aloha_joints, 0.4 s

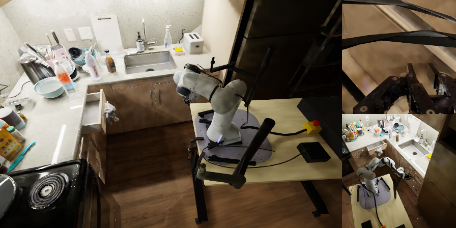R joints -44 93 -46 -78 -99 162 -126, 723 6 -224, 78 -45 -44, 60 37 71, 26. Camera -673 349 881, 70 -4 -72, -5 -100 0
[-0.774, 1.628, -0.795, -1.361, -1.721, 2.836, -2.201, 0.30]

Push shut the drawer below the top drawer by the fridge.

[-0.873, 1.654, -0.732, -1.194, -1.674, 2.679, -2.301, 0.30]
